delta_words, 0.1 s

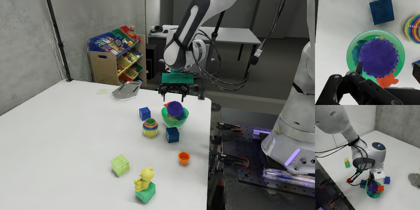R 79 475 767, 0 100 -1, -100 0 6, 87. Camera 640, 0 54 84, 100 0 0

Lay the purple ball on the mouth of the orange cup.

R right 9 up 4 near 2 tipaway 1 cw 2 open 1
